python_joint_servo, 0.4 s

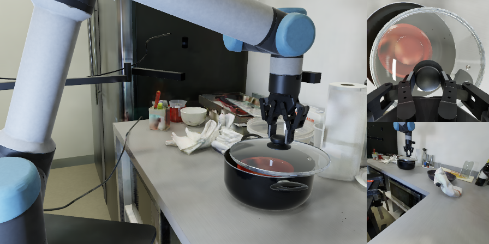R joints -227 -71 89 -109 -90 -17, 513 -358 193, -1 0 -100, -50 -86 0, 42. Camera -318 -477 455, 87 41 -27, 43 -90 0
arm.servo_j([-3.966, -1.237, 1.562, -1.895, -1.573, -0.297])
arm.gripper.move(0.042)

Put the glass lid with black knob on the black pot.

arm.servo_j([-3.877, -1.182, 1.499, -1.882, -1.570, -0.208])
arm.gripper.move(0.002)
